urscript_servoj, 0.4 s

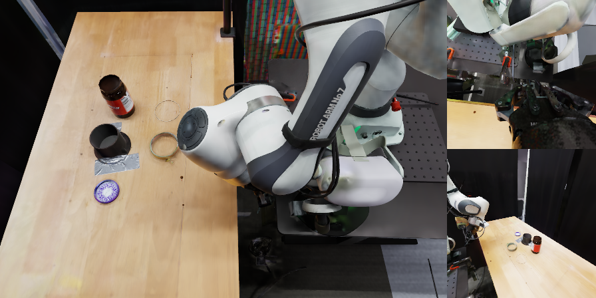R joints 41 7 -3 -150 18 130 12, 213 229 72, -50 -7 -86, -18 98 2, 19. Camera 315 471 743, 4 -45 -89, -100 -7 -1
servoj([0.7169, 0.1206, -0.0559, -2.6102, 0.3150, 2.2625, 0.2089])
rq_move(199)

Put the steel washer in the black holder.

servoj([0.7193, 0.0753, -0.0575, -2.6419, 0.2868, 2.2490, 0.2451])
rq_move(254)
